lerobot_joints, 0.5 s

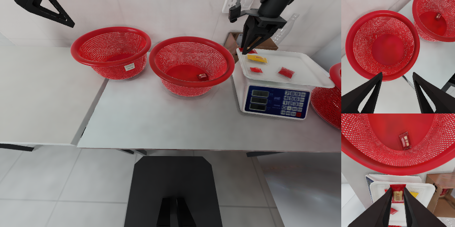R joints -114 39 119 -76 -101 53 76, 597 -244 165, -1 2 -100, 99 -12 -1, 23. L joints 81 -61 -54 87 94 -20 -88, 593 331 244, 36 -36 -86, -71 -70 0, 66. Torso joints 160. Base. Camera 221 25 348, 49 0 -87, 1 -100 1
{"right_j1.pos": -113.7, "right_j2.pos": 39.5, "right_j3.pos": 119.5, "right_j4.pos": -75.7, "right_j5.pos": -100.9, "right_j6.pos": 52.7, "right_j7.pos": 76.0, "right_grip.pos": 23, "left_j1.pos": 80.5, "left_j2.pos": -61.4, "left_j3.pos": -54.4, "left_j4.pos": 87.2, "left_j5.pos": 94.2, "left_j6.pos": -20.3, "left_j7.pos": -88.3, "left_grip.pos": 66, "t1.pos": 159.9, "forward.pos": 0.0, "left.pos": 0.0, "turn_left.pos": 0.0}

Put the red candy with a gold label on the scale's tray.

{"right_j1.pos": -113.7, "right_j2.pos": 43.7, "right_j3.pos": 120.7, "right_j4.pos": -71.6, "right_j5.pos": -100.5, "right_j6.pos": 56.2, "right_j7.pos": 76.9, "right_grip.pos": 0, "left_j1.pos": 80.5, "left_j2.pos": -61.4, "left_j3.pos": -54.4, "left_j4.pos": 87.2, "left_j5.pos": 94.2, "left_j6.pos": -20.3, "left_j7.pos": -88.3, "left_grip.pos": 65, "t1.pos": 159.9, "forward.pos": 0.0, "left.pos": 0.0, "turn_left.pos": 0.0}
